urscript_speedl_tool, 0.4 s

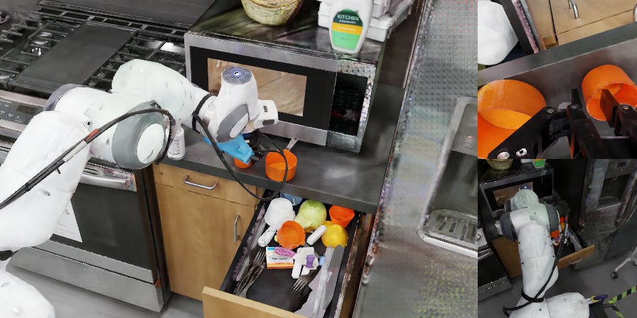R 30 949 1128, 10 96 27, -80 -8 60, 28. Camera 981, 0 65 76, 100 0 0

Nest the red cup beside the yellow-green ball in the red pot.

speedl(in_tool([0.006, -0.009, -0.084, -0.01, 0.00, -0.01]), a=5)
rq_move(175)
